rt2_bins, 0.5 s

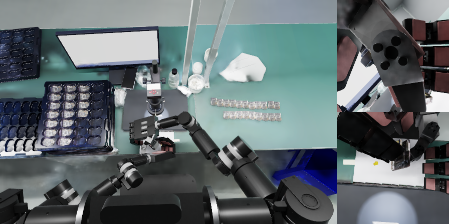R 383 35 81, -79 29 -54, 61 45 -65, 72, tips -30 89 163, -14 164 189, -20 188 165, -17 207 137. L 432 -14 68, 64 21 -74, -37 93 -6, 0, tips -14 -101 156, -23 -89 112, -30 -107 89, -29 -126 65. Camera 60 -48 1466, 34 -2 -94, -4 -100 1

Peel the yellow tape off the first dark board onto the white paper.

0 126 126 125 128 128 128 100 128 128 128 128 128 128 128 128 128 128 128 128 128 128 128 128 128 128 255 128 128 128 128 128 128 128 128 128 128 128 128
